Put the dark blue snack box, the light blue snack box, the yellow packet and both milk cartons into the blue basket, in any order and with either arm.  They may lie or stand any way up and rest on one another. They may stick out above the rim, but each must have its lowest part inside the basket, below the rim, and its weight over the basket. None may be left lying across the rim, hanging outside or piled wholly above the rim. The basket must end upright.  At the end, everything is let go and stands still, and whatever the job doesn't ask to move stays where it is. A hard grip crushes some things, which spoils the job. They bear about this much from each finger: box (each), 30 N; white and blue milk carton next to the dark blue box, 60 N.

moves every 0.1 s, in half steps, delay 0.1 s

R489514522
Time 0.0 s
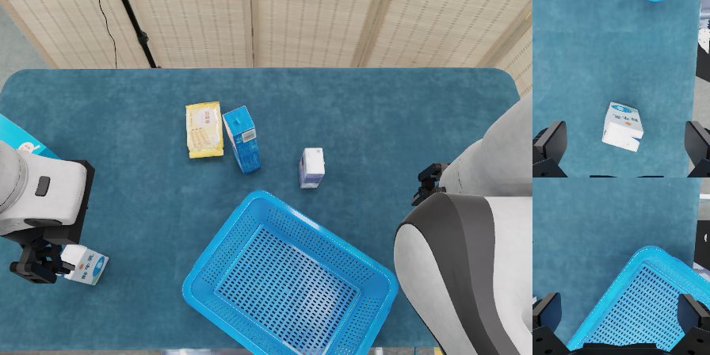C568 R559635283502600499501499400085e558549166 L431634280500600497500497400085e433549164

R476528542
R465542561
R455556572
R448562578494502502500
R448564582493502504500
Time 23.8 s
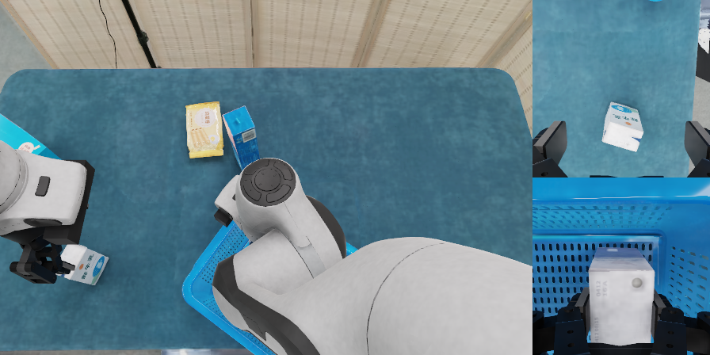C568 R501689291500600500557500582038e547545223 L431634280500600497500497400085e433549164

R503496497500500500520 L506542575500472500500
R503496497500500500510 L507554589498468501500
R503468497 L510558599496464499500
R501442496 L511558603495460497500
R504416501498500501527 L511556603495456497500
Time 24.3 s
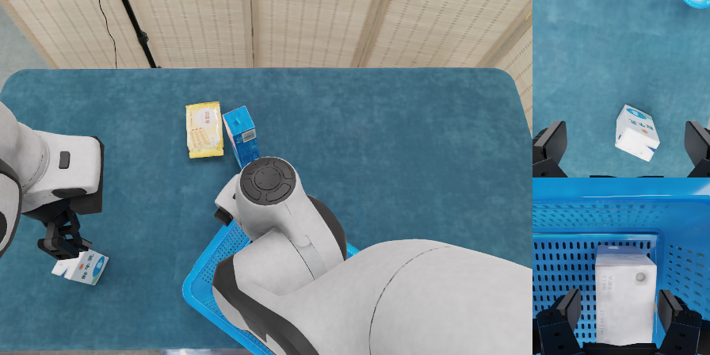C568 R501688291500600500557500582058e547545222 L431640289499600500514500401085e433545173

R503400505501498502527 L509556603497454497500
R513400517501496504526 L510554601499452496500
R524410527499496504514 L510554601499452496500
R539426537 L512552600499450496500
R545440546497498505500 L512552600499448496500
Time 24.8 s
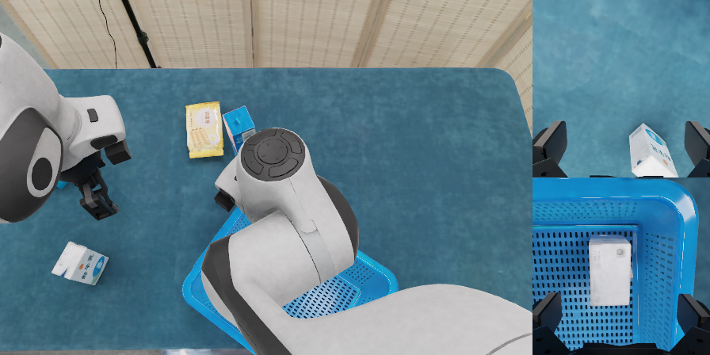C568 R504672293502600501558498581085e549542207 L432649305499600499541499409085e434541194

R552454554497498505500 L514554600499446496500
R555462560495498505500 L514556600499446496500
R558468563495498505500 L515556602499446496500
R561470566497496505500 L515556602501446498500
R562474568497496505500 L517556601501446498500
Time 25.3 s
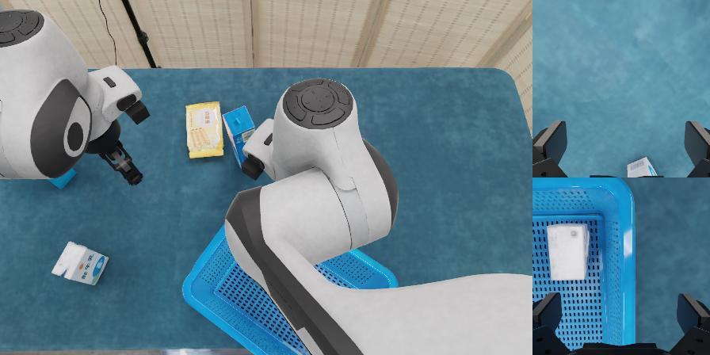C568 R516660303501600501559498581085e552542204 L434658321500600499571499429085e434543215

R560480571497496503500 L518558599499446498500
R563484572496496501500 L520558598500446500500
R562488577496496501500 L523558600500448500500
R564490578496494501500 L528558598501450502500
R565492582496494501500 L530558597501450502500
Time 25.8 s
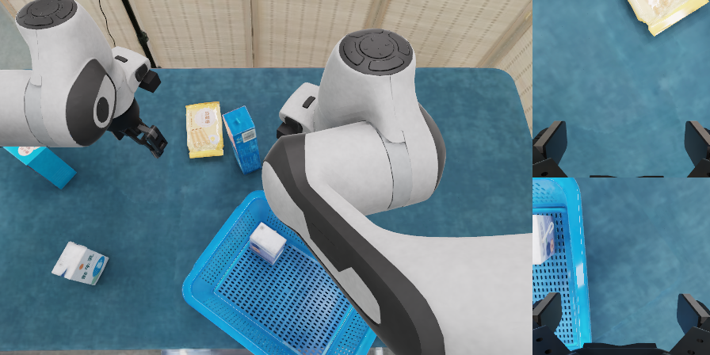C568 R528653313500600502559499580085e554542207 L438667336502600499591498458085e433548231

R567492581496494499500 L536558594501452504500
R567492581496494499500 L535558592501454504500
R567492581496494499500 L540558587502456506500
R568492583496494501500 L545558583500456506500
R568492583496494501500 L550556580500458506500
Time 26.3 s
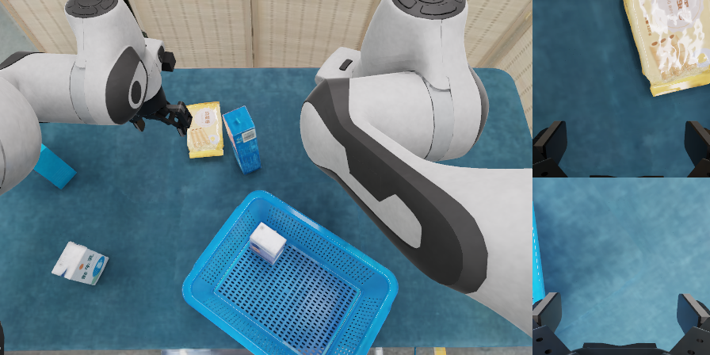C568 R540648325500600502559499581085e555542213 L446676349503600499599497488085e435556246

R568492583496494501500 L556556576502460506500
R570492585496494501500 L555558572502464506500
R570492585496494501500 L554560568500466506500
R565494582496494499500 L545564560500474506500
R559498573496494499500 L532564551499480504500
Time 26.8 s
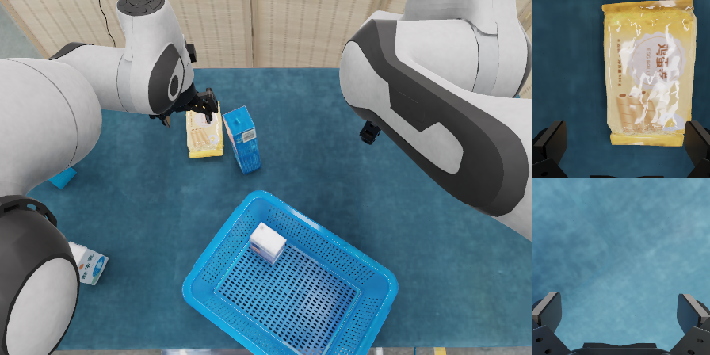C568 R553643337500600501559499581085e557544221 L457685360502600500599498513085e440566256

R549502566496494501500 L523560539499486504500
R532508549496494501500 L508542531501490504500
R528508542496494501500 L500524523501494504500
R525508539498494501500 L496510518
R524508537498494501500 L496504516
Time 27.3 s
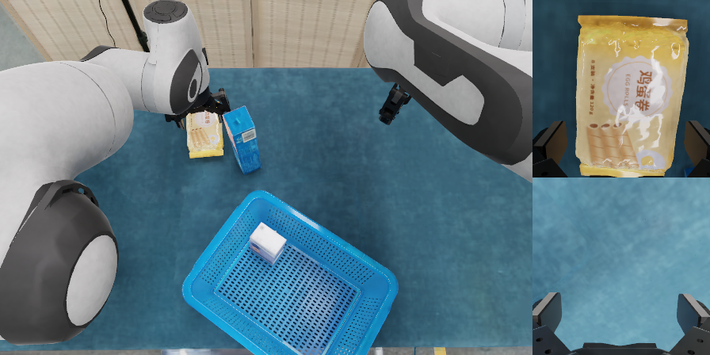C568 R560641344500600501559500580085e559546228 L462693364501600498598499520085e443573262

R526508534498494501500 L497502513
R525510533498494501500 L499504511
R525510531498494501500 L498506509
R523512531498494501500 L500508506
R523512531496494501500 L499508504
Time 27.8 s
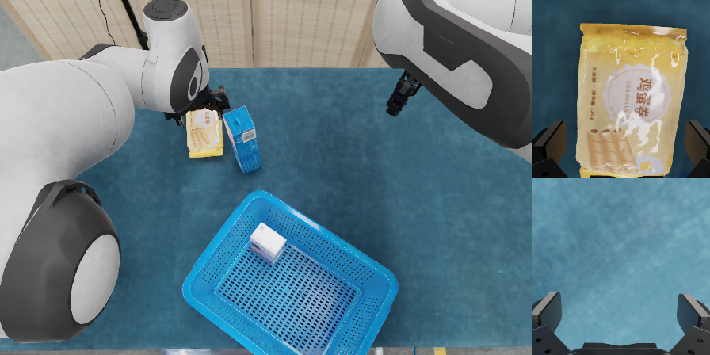C568 R563640347500600501560499580085e560547230 L462692365501600499598499521085e443573262

R517512526496494501500 L499504502
R514514523498494501500
R512516520498494501500
R509516518498494501500 L498496499
R509516516498494501500 L499498498
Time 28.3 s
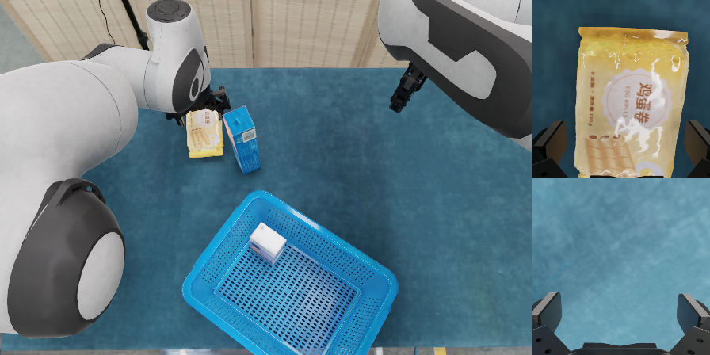C568 R564639349500600500560500580085e560548232 L461694366500600499598500521085e444574263

R509516516498494501500 L499498496
R509514516 L499498496
R506510513 L499498496
R502504508 L499498496
L499498496
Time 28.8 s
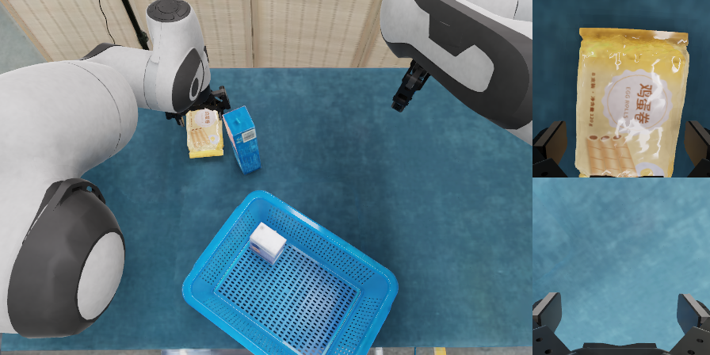C568 R566642351500600500558501582085e561549235 L461693366500600500598500521085e444574263

R495496497 L499498496
R497494495 L499498496
R498496494 L499498496
R500496494 L499498496
R500498494 L499498496
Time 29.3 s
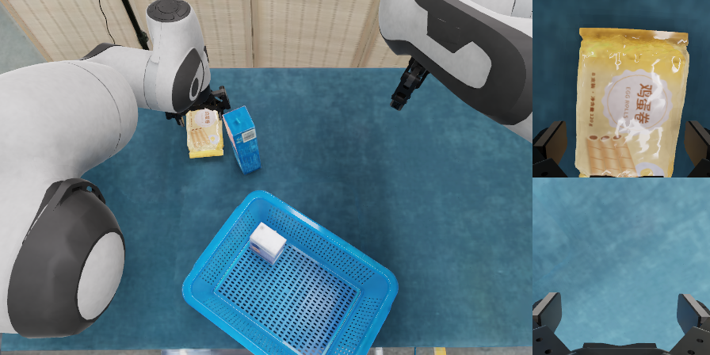C568 R565642352499600499557501582085e561549235 L461694366500600500598500521085e444574263

R500498494 L499498496
R500498494 L499498496
R500498494 L499498496
R500498494
R501500496
R501502496
R501504496
R499504496
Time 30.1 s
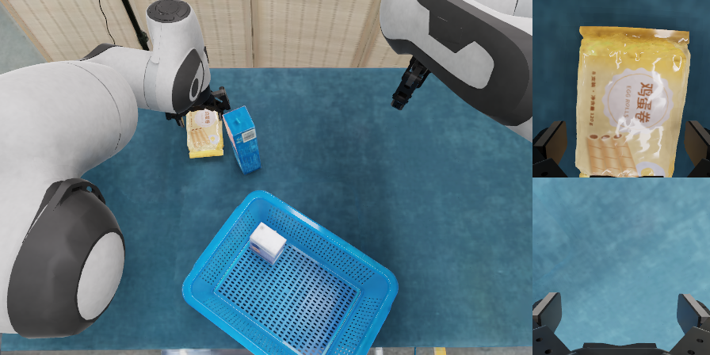C568 R565641351500600499557501582085e561549235 L461694366500600499598500521085e444574263

hold
hold
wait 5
L505504505500510500500
L510508508500518500500
L510508508500518500500
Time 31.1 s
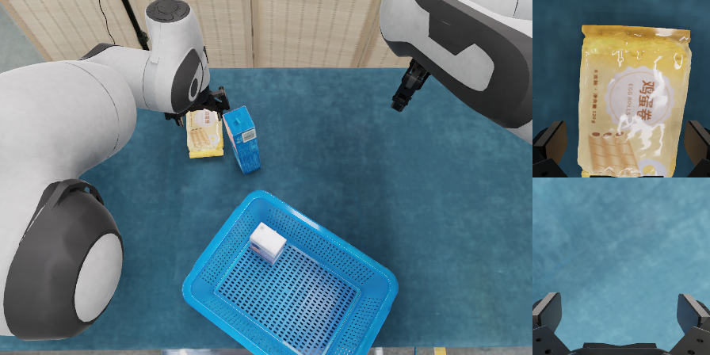C568 R565641351500600499557501582085e561549235 L461693366499600499598501520085e444574263

L510508508499514498500
L506518509499508498500
L502528508
L502536508
L503544510
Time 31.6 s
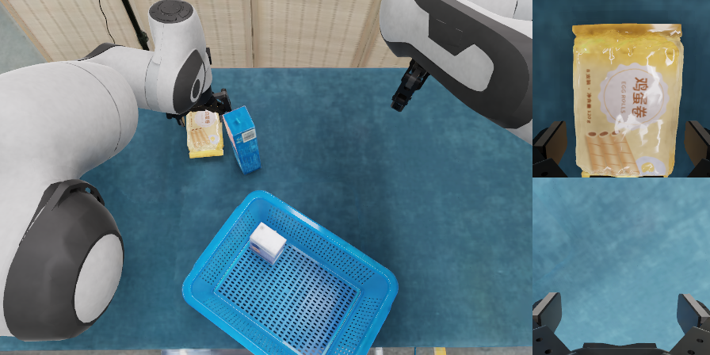C568 R565641351500600500558501582085e561549235 L462694365499600499599501515085e444574263

L504550514
L504552515
L504552515
L505550517
L505548517
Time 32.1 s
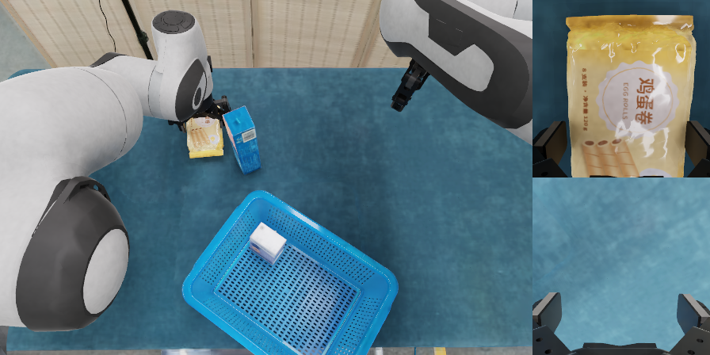C568 R565641351500600500558501582085e561549235 L462699364499600498599501515085e444576264

L505546519
L505536519
L505528519
L506520521
L506516521504504499500
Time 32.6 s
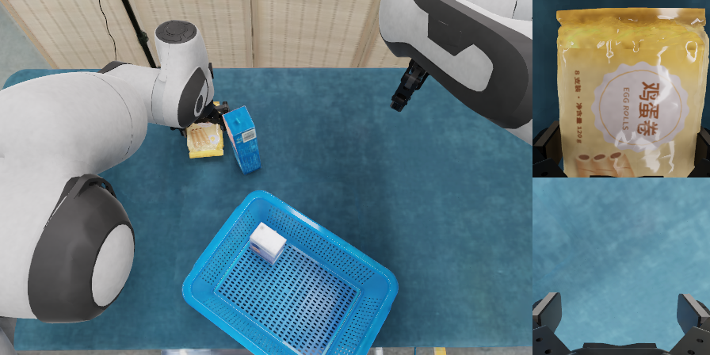C568 R565641351500600500557501582085e561549235 L462704364499600498599501515085e444578266

L504514522504504499500
L504514522
L505514517
L504514515
L503508510499502498470
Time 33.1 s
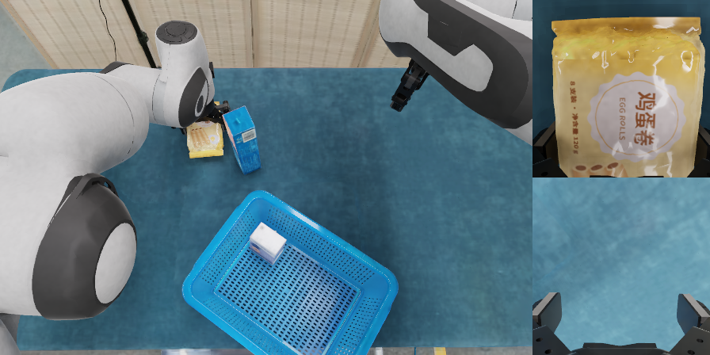C568 R565641351500600500557501582085e561549235 L462705365499600500599501513085e444579267

L502502506499500498470
L501494502500500500473
L501488498499500498483
L501488496499500498486
L500484494499498498486
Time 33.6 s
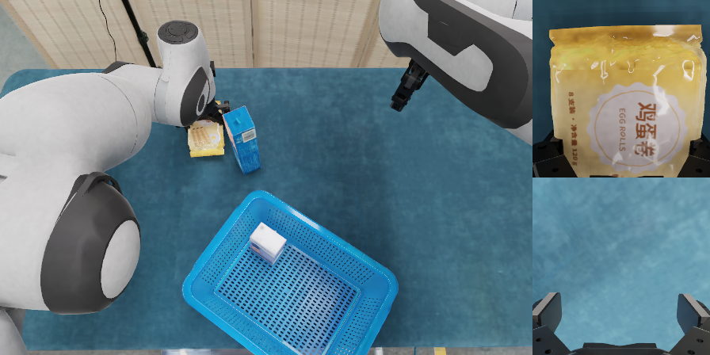C568 R565641351500600500557501582085e561549235 L462705367500600500599500512069e444581267

L500456494498498499486
L500428494
L500402492
L498384486
L498402478
L497428474
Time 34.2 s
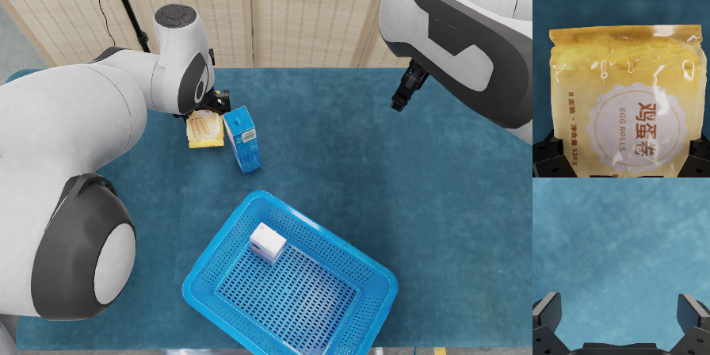C568 R565641351500600500558501582085e561549235 L463697370500600501599500512069e444579266

L499458471
L498480469
L497488468
L498486469
L499484473
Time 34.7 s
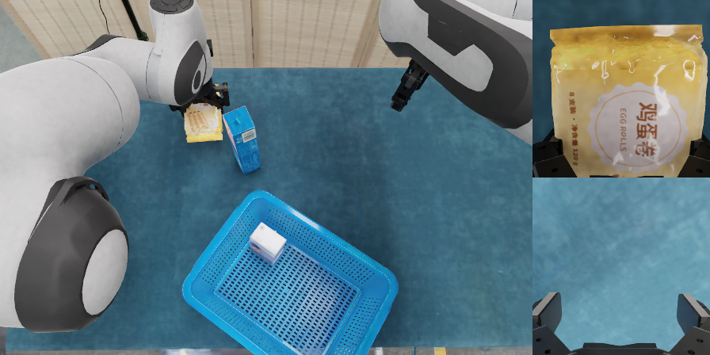C568 R565641351500600500558501582085e561549235 L462692369499600501599501512070e444575264

L499480480
L500482485
L502488491
L501496498
L501504502
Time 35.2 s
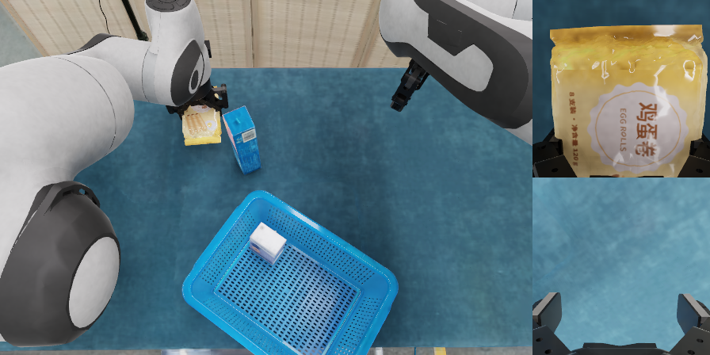C568 R565641351500600500558501582085e561549235 L462689366500600499599500513070e444573262

L501508504
L500508506
L500508508
L500506508
L500506508
L502506508
L502506508
L502506508
L503504510
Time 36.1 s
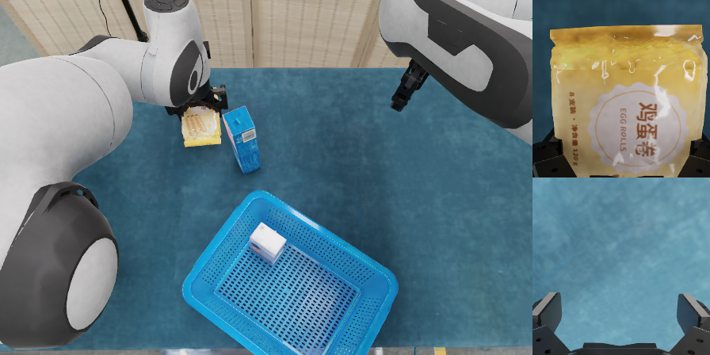C568 R565641351500600500558501582085e561549235 L462689365500600499599500513070e443572262

L503502510
L502500508
L502500506
hold
hold
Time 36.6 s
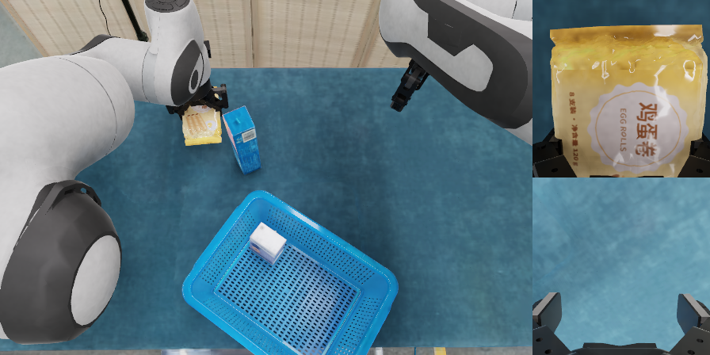C568 R565641351500600500558501582085e561549235 L462690366500600499599500513070e444573262

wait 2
L501456498
L499414496
L488384470501504502490
L475366438499506502490
L462386407499508502490
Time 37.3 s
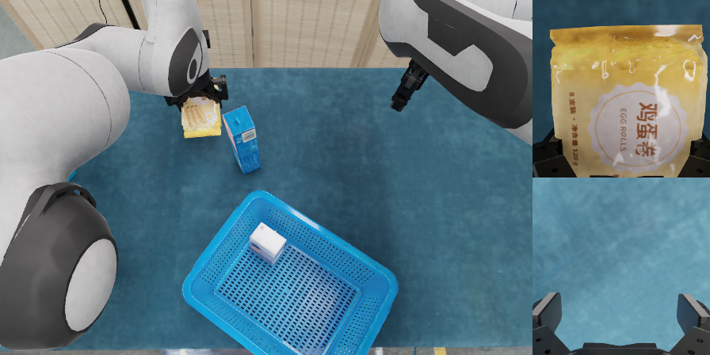C568 R565641351500600500558501582085e561549235 L462682369501600501599499512070e443570260

L454416382496508501490
L449448373496510501490
L448472367496510501490
L449484371498510501490
L452488376500510500490
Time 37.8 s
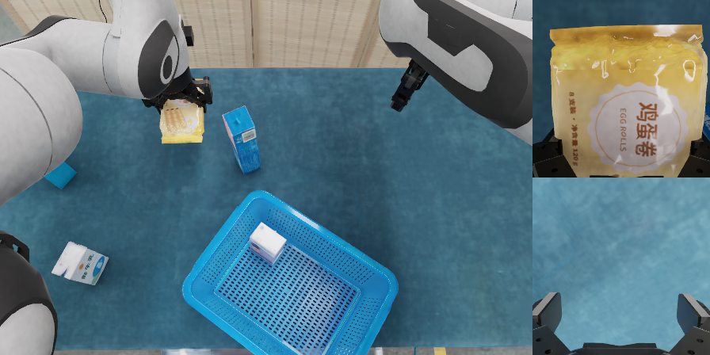C568 R565641351500600500558501582085e561549235 L456669355500600500600500506070e440558247

L455488378500512500490
L457488377500512500490
L457488379500512500490
L467488376502514499490
L474488372502514499490
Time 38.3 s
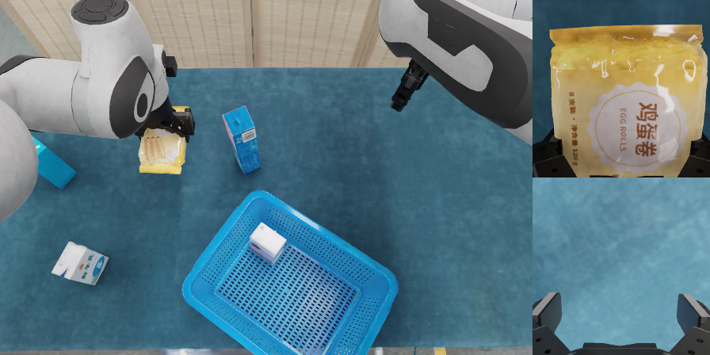C568 R565641351500600500558501582085e561549235 L448669338500600499600500498070e437550235

L481488375502514499490
L495488373502514499490
L508490374502514499490
L517490377504514499490
L534492381504516499490
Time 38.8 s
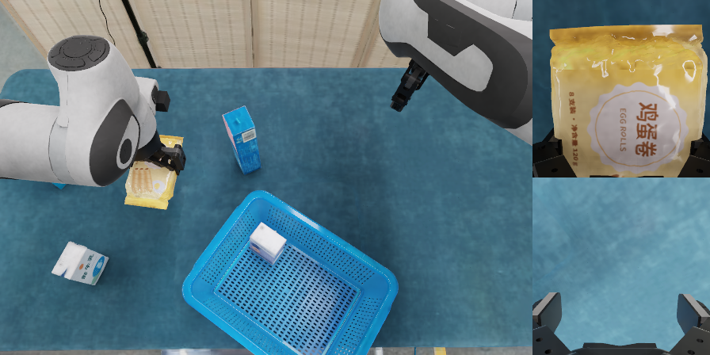C568 R565641351500600500558501582085e561549235 L446669322500600498599500490070e436545223

L547492384504518499490
L553492388502516499490
L559492395502516501490
L563492402504516501490
L564494408504516501490
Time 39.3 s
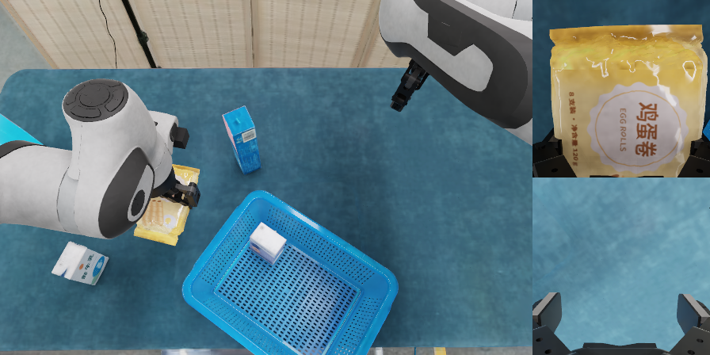C568 R565641351500600500558501582085e561549235 L455670305500600498598499479070e436542209

L570494413504516501490
L570496415504514501490
L570496421504512501490
L571496425504512501490
L573496426502512501490
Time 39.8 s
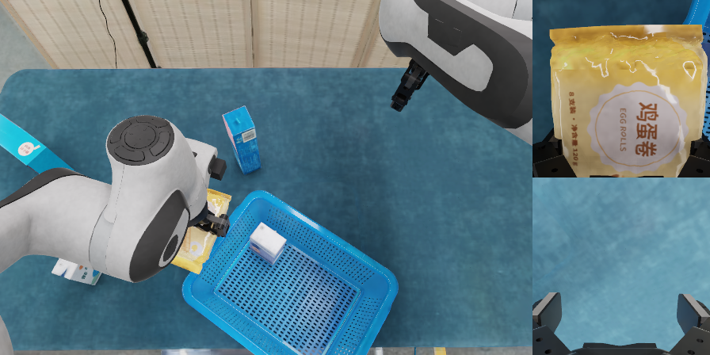C568 R565641351500600500558501582085e561549235 L470670293501600498594499467070e437541202

L571496431502510501490
L573496433503510503490
L574498435505510503490
L570498436505510503490
L572498437504508501490
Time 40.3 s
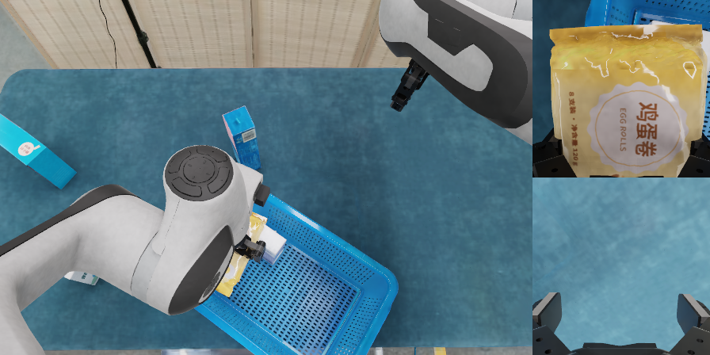C568 R565641351500600500558501582085e561549235 L486670284501600498591499458070e438541199

L571498440502508501490
L569498442502508501490
L572502445502508501490
L577504446502508501490
L578508450502508501490
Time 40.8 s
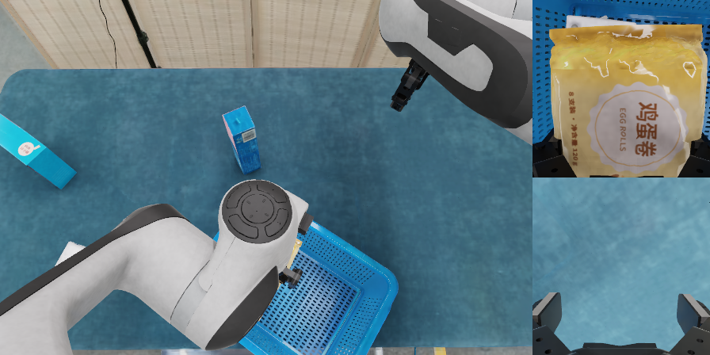C568 R565641351500600500558501582085e561549235 L501670274501600499587499450070e440541198

L582518451501506502490
L585528452499506502490
L581534455499506502490
L576550461
L571564464
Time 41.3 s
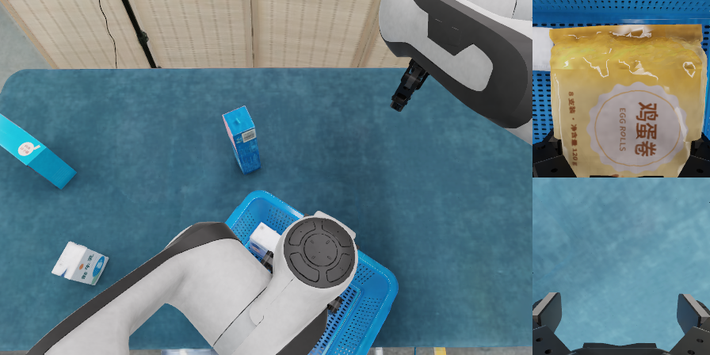C568 R565641351500600500558501582085e561549235 L516671265502600500583498445070e444542200

L563572471502502506490
L542588480
L526598489
L513598494
L503578497
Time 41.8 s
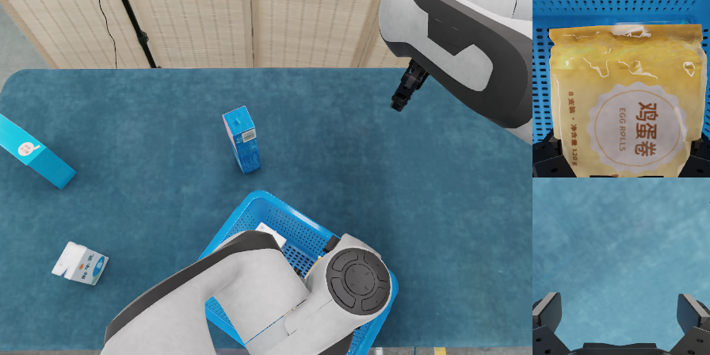C568 R565641351500600500558501582085e561549235 L526684261501600500582499443070e451545212

L499566498
L498554501
L498546501
L497542497
L497538495
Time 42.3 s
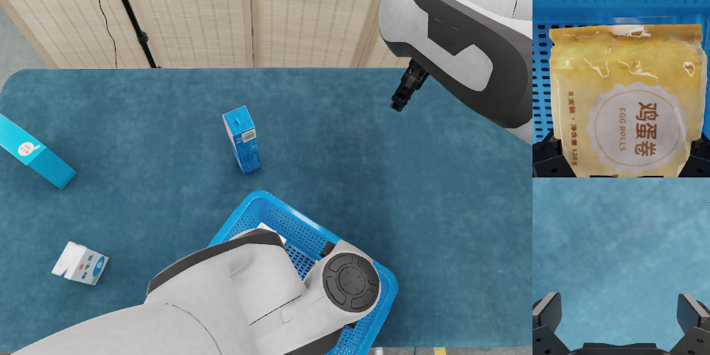C568 R565641351500600500558501582085e561549235 L526694261501600499583499444070e456548222

L497532495
L497530497
L499528496
L499526496
L498526494
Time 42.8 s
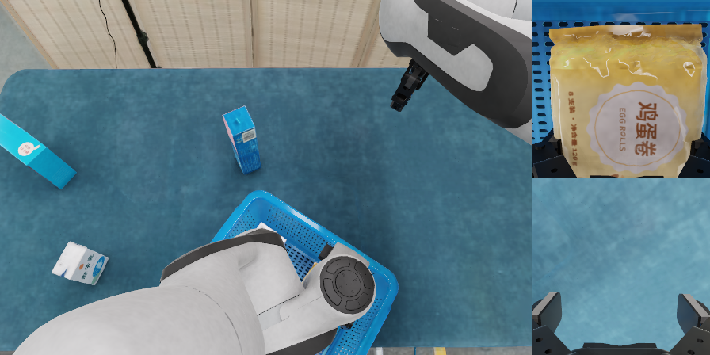C568 R565641351500600500558501582085e561549235 L526700261501600499583499444070e459551226

L498520494
L498514494
L499510496
L497506497
L497504497
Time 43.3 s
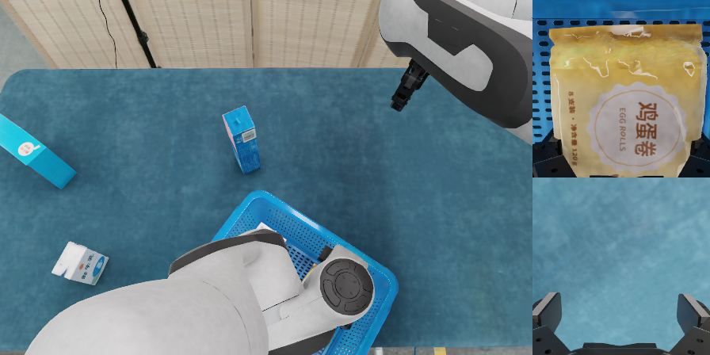C568 R565641351500600500558501582085e561549235 L526702261500600499583499444070e460552228

L499504496
hold
hold
hold
hold
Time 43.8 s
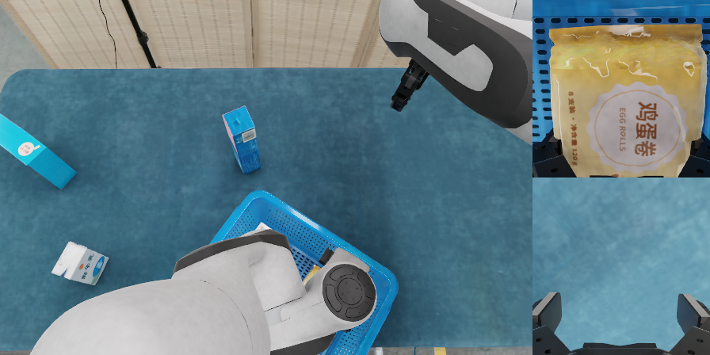C568 R565641351500600500558501582085e561549235 L526702260499600500583501444070e461552228

hold
hold
L498498501499500498515
L498498501499500498515
L498498501500500500515
L496498499498500501506
